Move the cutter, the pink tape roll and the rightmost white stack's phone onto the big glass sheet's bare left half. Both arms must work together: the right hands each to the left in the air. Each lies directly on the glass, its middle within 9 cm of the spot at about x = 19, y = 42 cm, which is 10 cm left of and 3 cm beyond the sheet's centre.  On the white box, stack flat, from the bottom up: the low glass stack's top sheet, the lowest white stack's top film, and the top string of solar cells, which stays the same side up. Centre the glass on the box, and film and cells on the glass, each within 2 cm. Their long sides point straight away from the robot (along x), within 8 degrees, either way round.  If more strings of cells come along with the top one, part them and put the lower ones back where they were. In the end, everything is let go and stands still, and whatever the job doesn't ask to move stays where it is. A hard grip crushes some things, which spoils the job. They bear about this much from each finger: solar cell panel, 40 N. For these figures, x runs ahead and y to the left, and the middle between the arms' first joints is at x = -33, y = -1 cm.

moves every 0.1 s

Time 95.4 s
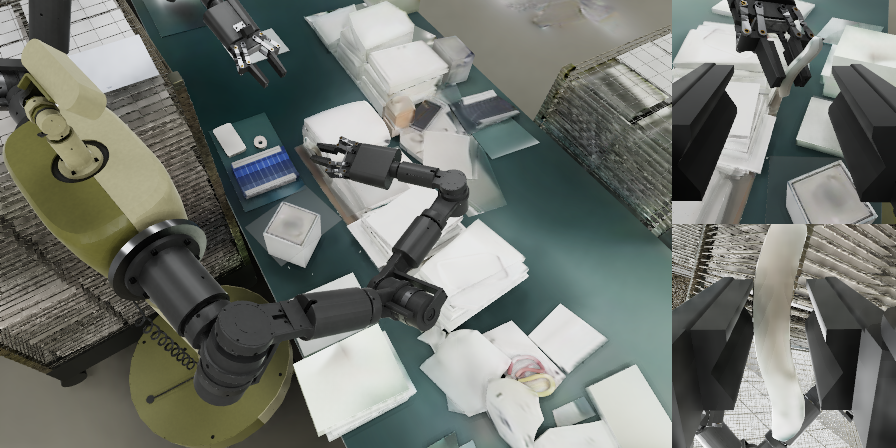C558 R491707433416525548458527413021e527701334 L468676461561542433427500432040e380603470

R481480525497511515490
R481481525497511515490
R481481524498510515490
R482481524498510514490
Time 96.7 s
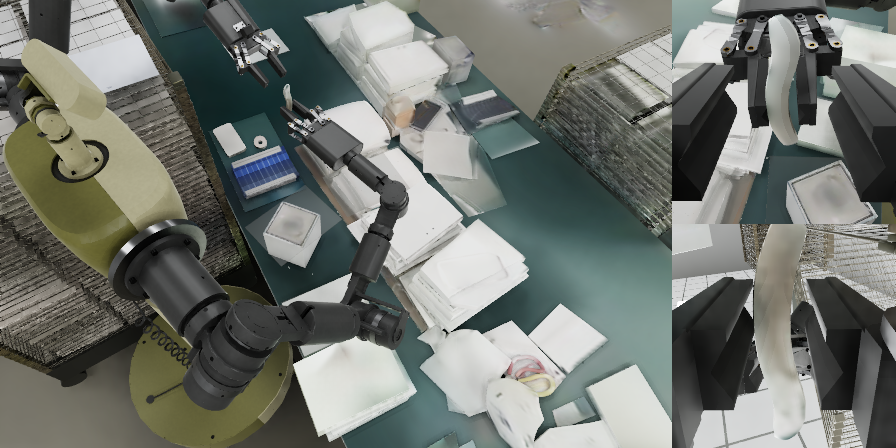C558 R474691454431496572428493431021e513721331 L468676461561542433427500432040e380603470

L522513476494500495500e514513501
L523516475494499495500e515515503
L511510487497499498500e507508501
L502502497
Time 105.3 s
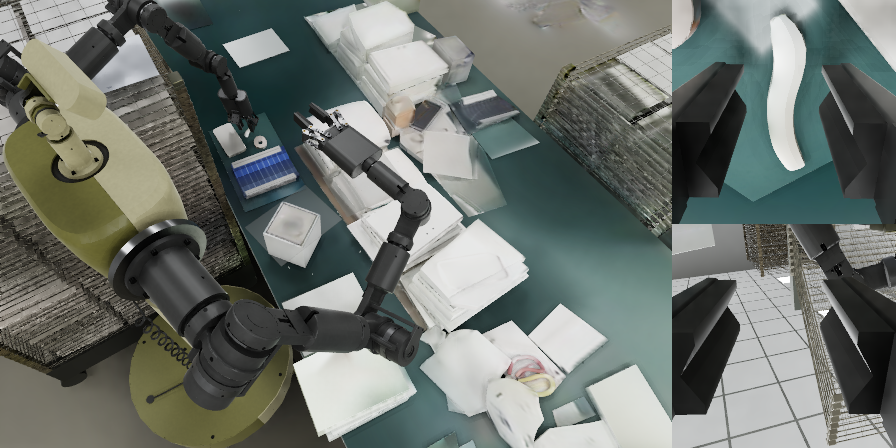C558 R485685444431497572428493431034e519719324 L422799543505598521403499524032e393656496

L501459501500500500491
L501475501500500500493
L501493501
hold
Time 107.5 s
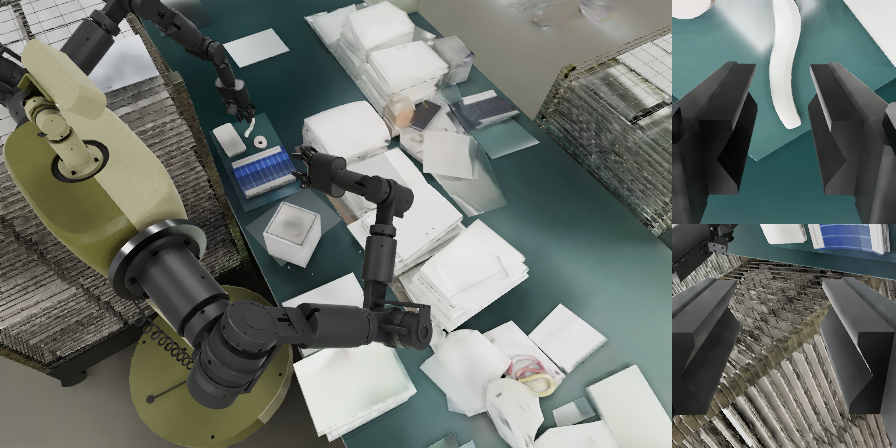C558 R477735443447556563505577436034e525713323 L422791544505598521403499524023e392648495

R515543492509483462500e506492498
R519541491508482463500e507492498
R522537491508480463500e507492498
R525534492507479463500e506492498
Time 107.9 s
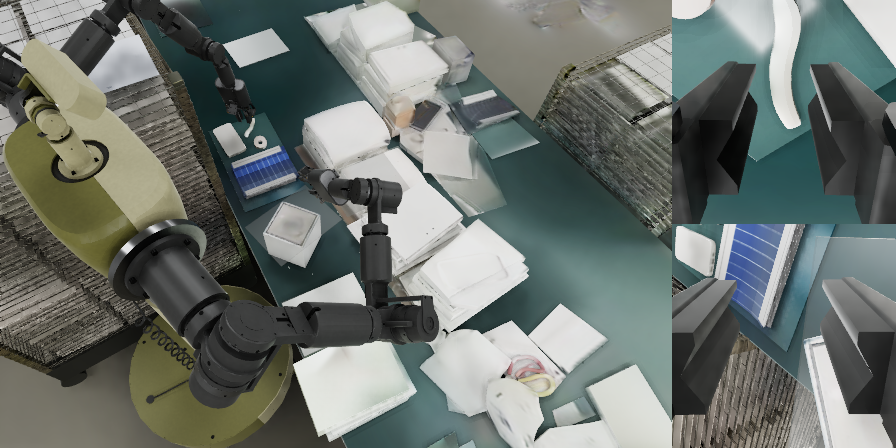C558 R485753440466573559563564457034e528709322 L422791544505598521403499524023e392648495

R527529492506479464500e506492498
R528525492505479465500e506492498
R529521493504479466500e506492498
R529517494503479468500e506492499
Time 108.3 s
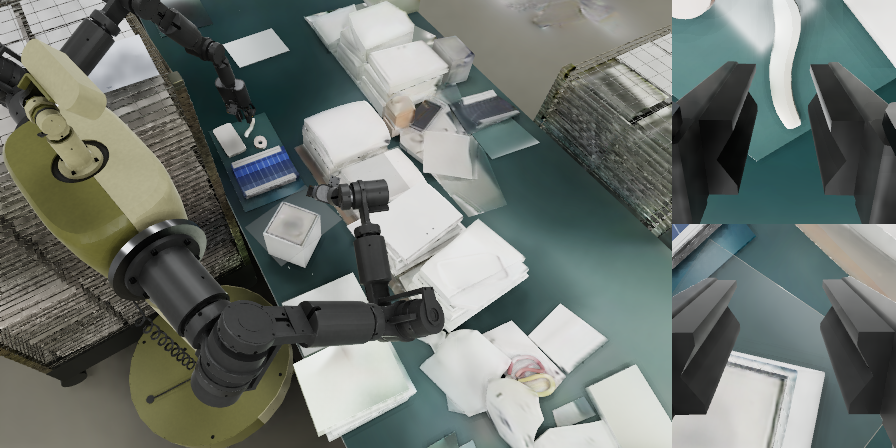C558 R497763437488581557596523487034e530706322 L422791544505598521403499524023e392648495

R528513494502479470500e505492499
R527509495501480472500e505492499
R525506496500482473500e504493499
R523504497500483475500e504494500
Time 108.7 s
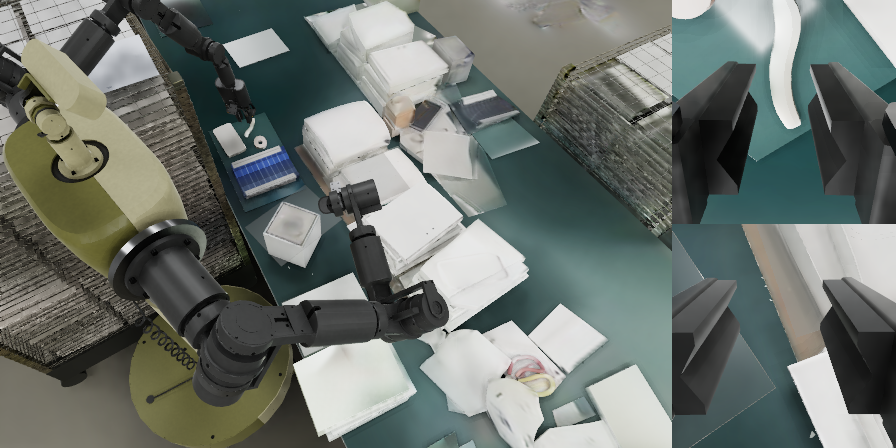C558 R508766435505582558597482517034e532703321 L422791544505598521403499524023e392648495

R520502498500485479500e504494499
R517501498499487482500e503495499
R514500499499489484500e502496500
R512499500499491487500e502496499
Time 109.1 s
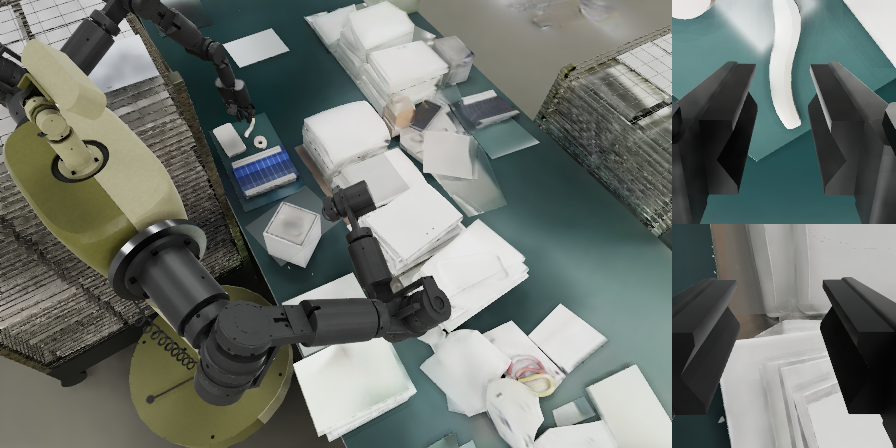C558 R515767434516579559584458535034e533701320 L422791544505598521403499524023e392648495

R508499500499494491500e502497499
R504499499500497496500e501499499
Re501500498
hold
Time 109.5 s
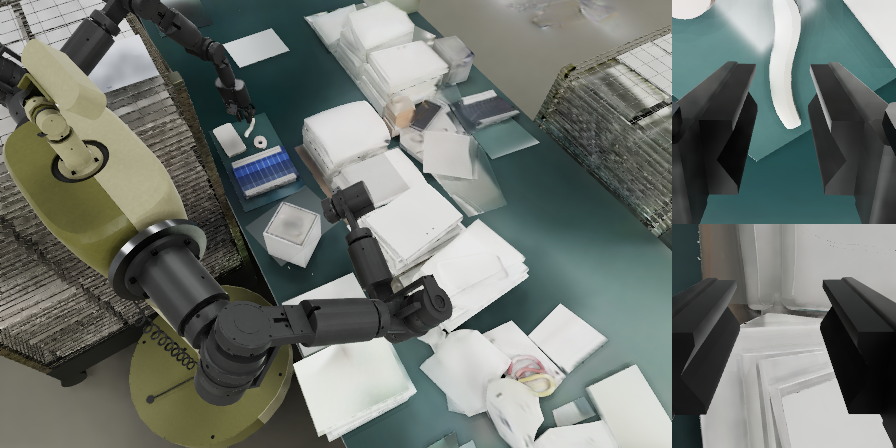C558 R517766434518579559579453538034e534700320 L422791544505598521403499524023e392648495

hold
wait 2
R502501505e499501502
R505503517502500499500e495504508
R510505531505500497500e491507514
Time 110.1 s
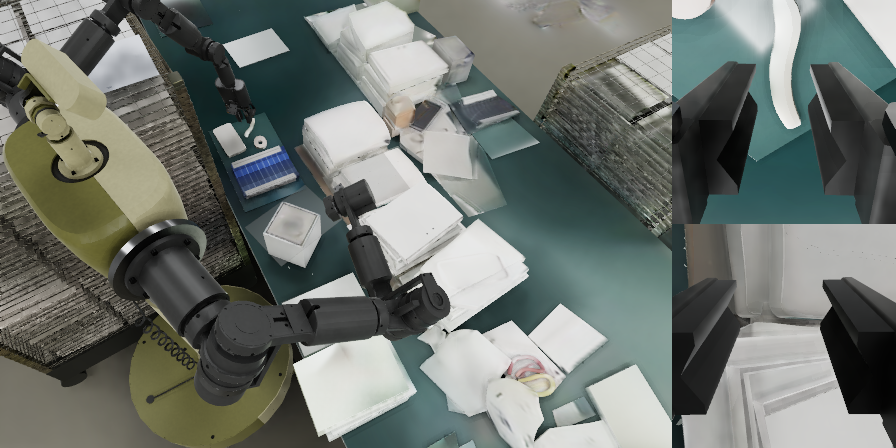C558 R519767437519578560579452538034e533701321 L422791544505598521403499524023e392648495

R514508541506500496500e486510520
R515511547506500495500e482512524
R514515548506499495500e478512527
R512518545505499494500e476512527
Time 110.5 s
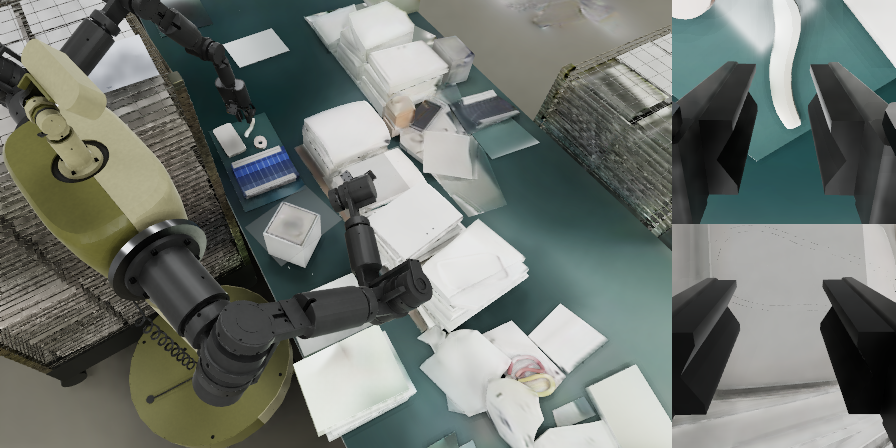C558 R525771456524570567575443534034e526706331 L422791544505598521403499524023e392648495

R510519539504499493500e475511526
R507520531502498493500e477509522
R502518524501497494500e480507519
R502516515501498496500e484505513
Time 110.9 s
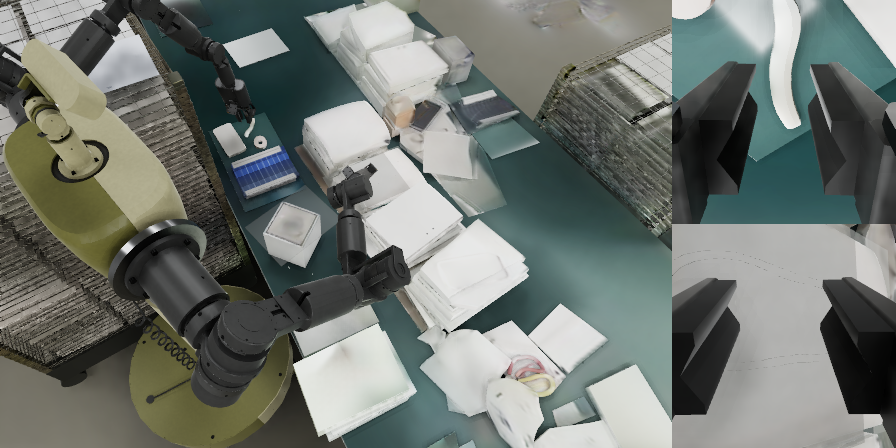C558 R529780470529565570568434533034e516709340 L422791544505598521403499524023e392648495

R499509509501499498500e490503508
R499504504e496501504
hold
hold
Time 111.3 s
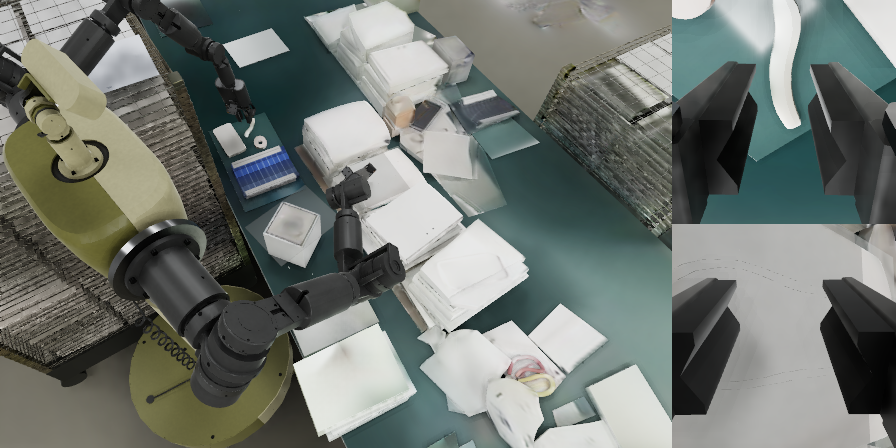C558 R529782472529564571566433533034e514710342 L422791544505598521403499524023e392648495

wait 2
R500501500
R500502500
hold
R500502499
R500503500
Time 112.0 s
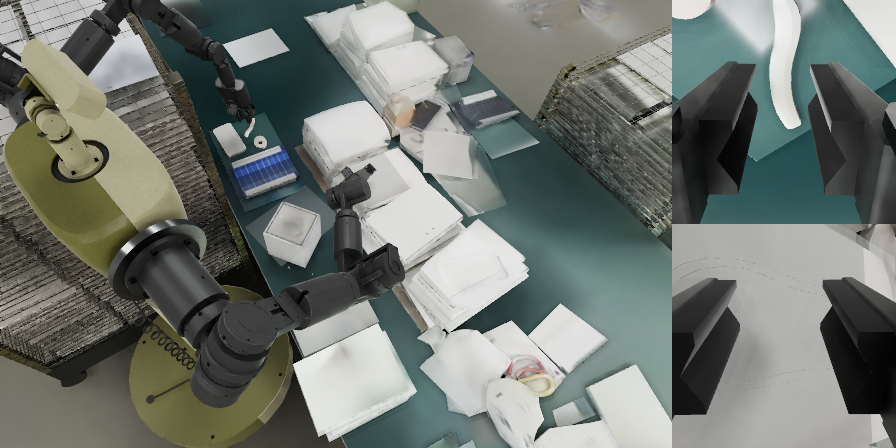C558 R529783472529564571566433533034e513710342 L422791544505598521403499524023e392648495

R500502500
R500502500
R500503500
R500502500
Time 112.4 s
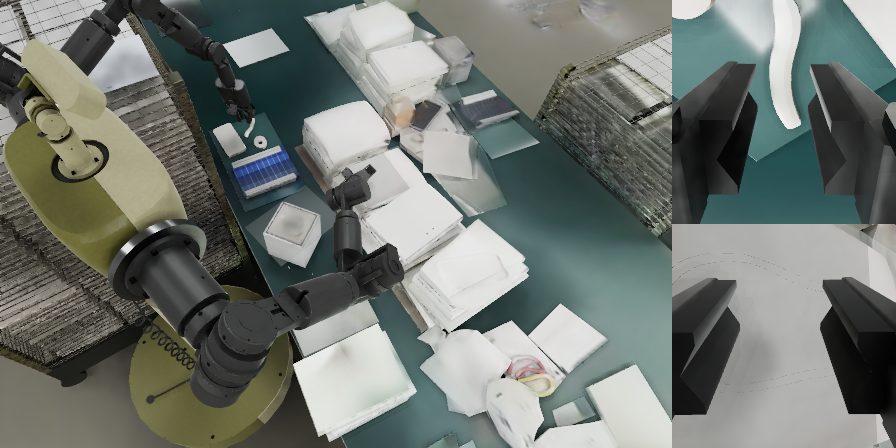C558 R529784472529564571566433533034e513711343 L422791544505598521403499524023e392648495

R500502500
R500503500
R500500500
R500500500
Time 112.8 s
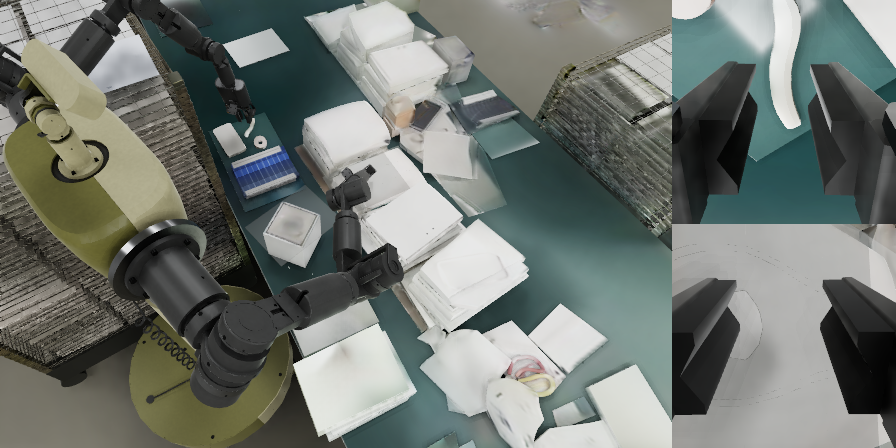C558 R529784473529564571566433533034e513711343 L422791544505598521403499524023e392648495

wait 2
R501502500
R502503501
R505502502
R507501503
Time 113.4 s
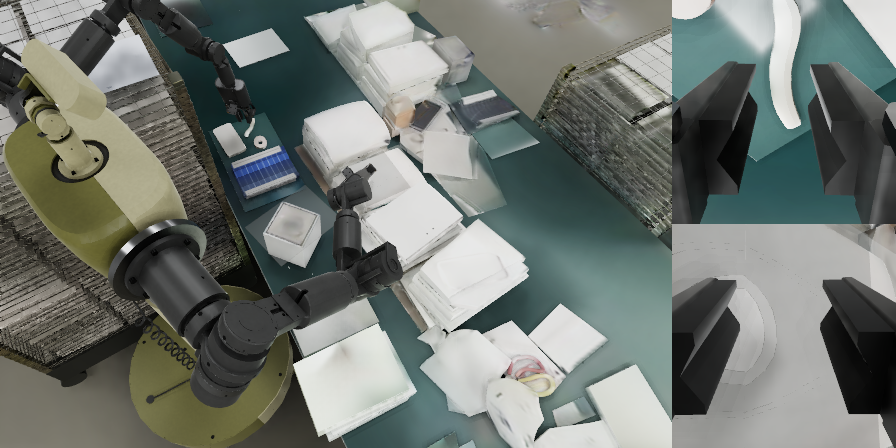C558 R529784474529563572566433533034e512710344 L422791544505598521403499524023e392648495

R507500504
R506500503
R506501503
R506501502
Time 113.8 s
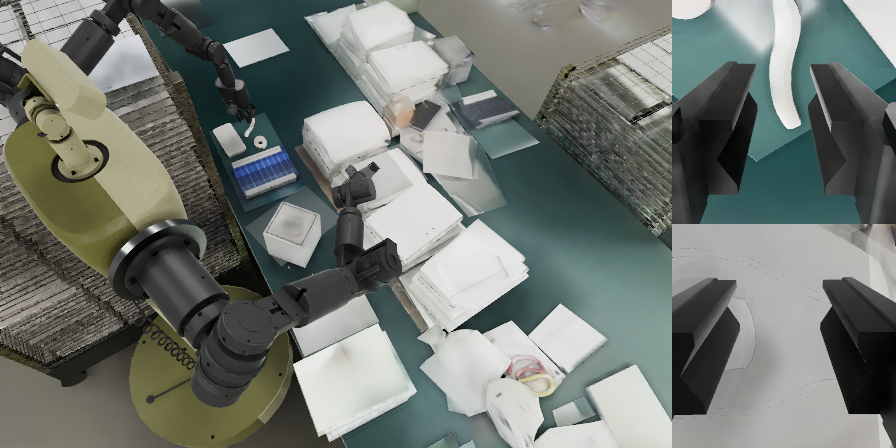C558 R532784476529563572566433533034e512709345 L422791544505598521403499524023e392648495

R505500502
R505501502
R504501502
R504500501
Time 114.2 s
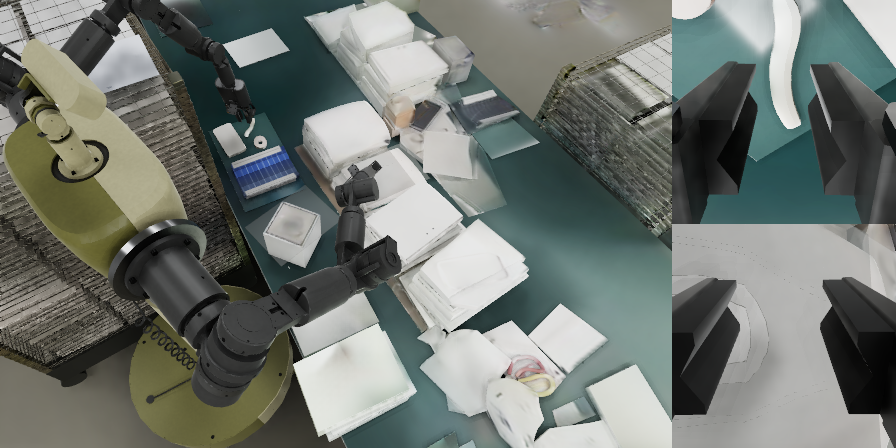C558 R534784476529563572567433533034e512708346 L422791544505598521403499524023e392648495

R504500501
R503501501
R503501501
R503500501
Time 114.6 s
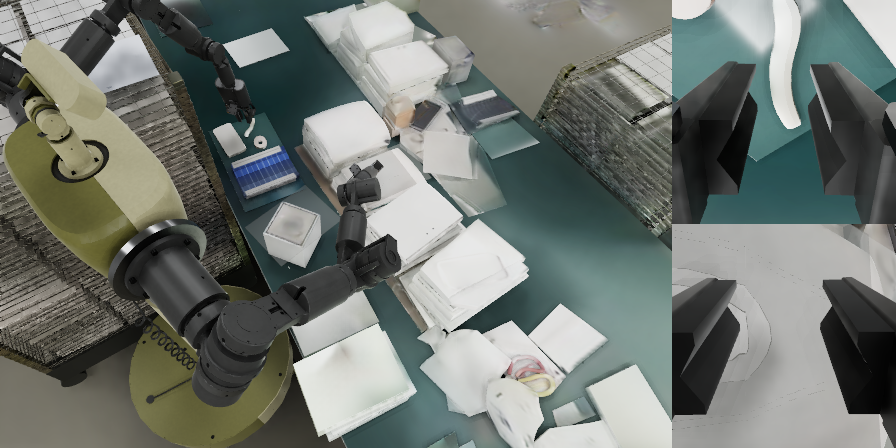C558 R535784477529564572567433533034e512708347 L422791544505598521403499524023e392648495

R502500501
R502501501
R503501501
R502501500
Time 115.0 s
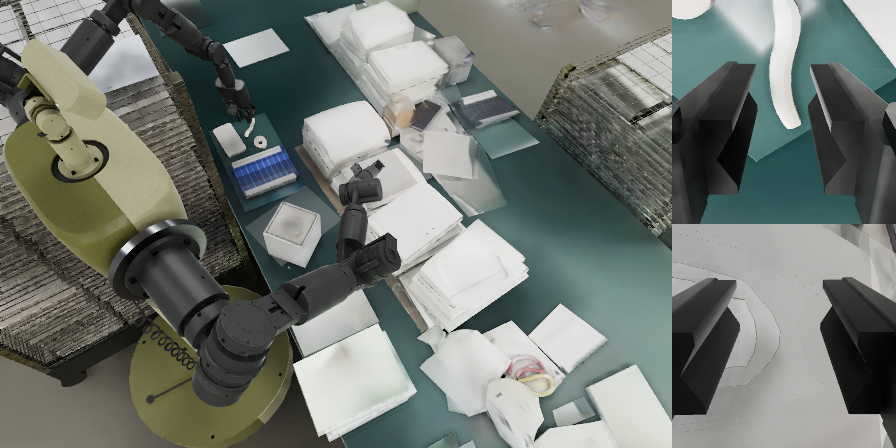C558 R536784478529563572567433533034e511707348 L422791544505598521403499524023e392648495

R502500500
R502500501
R503501501
R503501501
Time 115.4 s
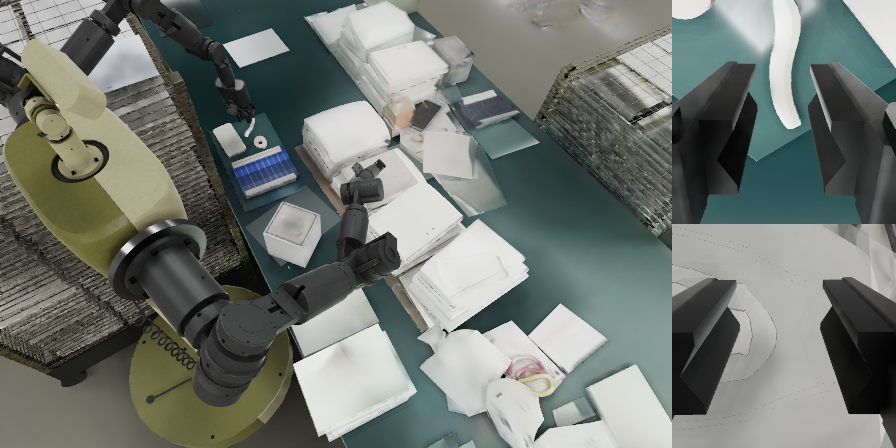C558 R537784478529563572566433533034e511707348 L422791544505598521403499524023e392648495

R502500501
hold
hold
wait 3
R500495499
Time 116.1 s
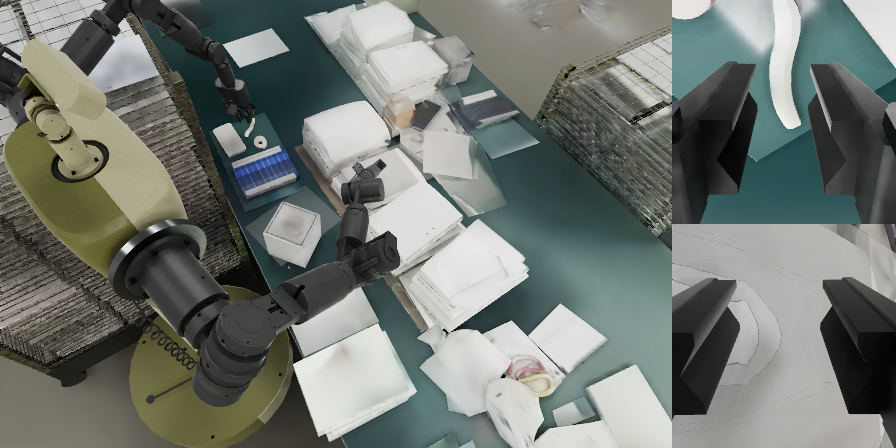C558 R537784478529564572567433533034e511706348 L422791544505598521403499524023e392648495

R499489498
R494491496
R490494494
R489496493
